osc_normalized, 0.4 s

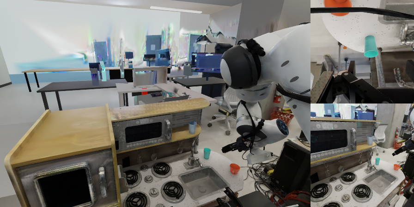R 581 -314 180, 63 4 -77, -5 100 2, 80. Camera 6 306 720, 90 -27 -33, -29 -96 0

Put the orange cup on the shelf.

[-0.088, -0.193, -0.210, -0.011, -0.033, -0.030, -0.83]
